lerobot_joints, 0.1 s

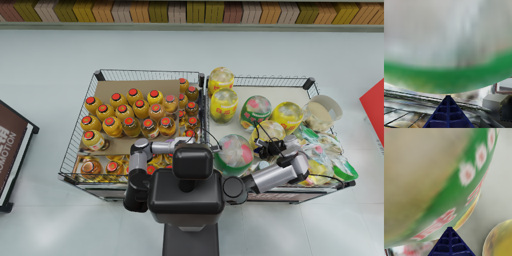R joints 79 -126 -36 -75 -1 -57 -34, 334 -431 248, 23 58 -78, 93 -36 1, 0. L joints -68 26 -64 -111 53 65 75, 282 -162 244, 11 -60 -79, -98 -17 0, 0. Camera -184 -25 1480, 49 1 -87, 2 -100 0
{"right_j1.pos": 79.4, "right_j2.pos": -125.9, "right_j3.pos": -36.1, "right_j4.pos": -74.6, "right_j5.pos": -0.8, "right_j6.pos": -57.3, "right_j7.pos": -33.6, "right_grip.pos": 0, "left_j1.pos": -67.5, "left_j2.pos": 25.9, "left_j3.pos": -64.4, "left_j4.pos": -110.6, "left_j5.pos": 53.4, "left_j6.pos": 65.1, "left_j7.pos": 74.8, "left_grip.pos": 0}

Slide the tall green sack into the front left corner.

{"right_j1.pos": 79.2, "right_j2.pos": -126.4, "right_j3.pos": -36.0, "right_j4.pos": -74.3, "right_j5.pos": -0.7, "right_j6.pos": -57.4, "right_j7.pos": -32.6, "right_grip.pos": 0, "left_j1.pos": -68.1, "left_j2.pos": 25.0, "left_j3.pos": -64.9, "left_j4.pos": -111.7, "left_j5.pos": 53.0, "left_j6.pos": 66.6, "left_j7.pos": 73.4, "left_grip.pos": 0}
